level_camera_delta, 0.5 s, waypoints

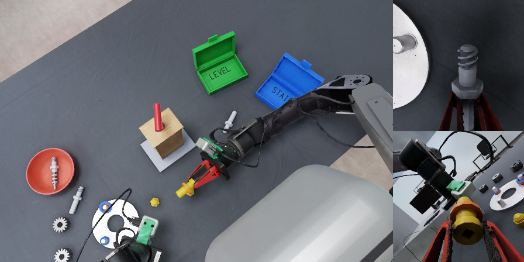R -4 792 85, -78 -11 -62, -50 70 51, 25. L -143 876 -86, 3 100 8, 94 0 -34, 14. Camera 919, 0 96 28, 100 0 0

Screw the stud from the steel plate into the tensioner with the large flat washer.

R498500507523511522481 L496468546508530514486
